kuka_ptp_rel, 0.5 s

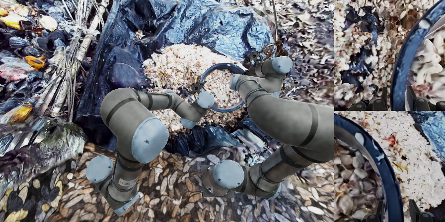R joints -101 -100 -117 -21 105 -44, 587 -456 289, 56 15 -82, 54 -81 22, 38. L joints -133 -115 -111 -13 104 -74, 446 -229 196, 53 -16 -83, 44 -79 43, 31. Camera -150 -32 1099, 50 3 -87, 4 -100 -1

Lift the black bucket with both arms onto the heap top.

R: PTP_REL {A1 -0.02, A2 -0.58, A3 -0.05, A4 0.64, A5 0.02, A6 -0.02}
R: GRIP(34.3)
L: PTP_REL {A1 0.04, A2 -0.38, A3 0.06, A4 0.34, A5 -0.01, A6 0.03}
L: GRIP(27.7)
